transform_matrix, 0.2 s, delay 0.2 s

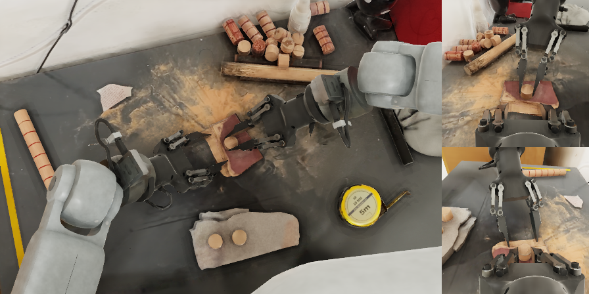R 368 -19 22, -11 77 -62, 98 18 6, 23. L 361 12 12, 33 -70 -64, -91 -42 -1, 55. Camera 111 31 1076, 23 -3 -97, -12 -99 0
right matrix: -0.157 0.981 -0.109 0.368 0.607 0.183 0.774 -0.019 0.779 0.055 -0.624 0.022; gripper: 0.023
left matrix: 0.266 -0.905 0.331 0.361 -0.578 -0.425 -0.697 0.012 0.772 -0.006 -0.636 0.012; gripper: 0.055

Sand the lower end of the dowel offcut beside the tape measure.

right matrix: -0.079 0.984 -0.161 0.381 0.647 0.173 0.743 -0.015 0.759 -0.046 -0.650 0.018; gripper: 0.010
left matrix: 0.274 -0.904 0.329 0.360 -0.580 -0.428 -0.693 0.014 0.767 -0.001 -0.641 0.008; gripper: 0.056
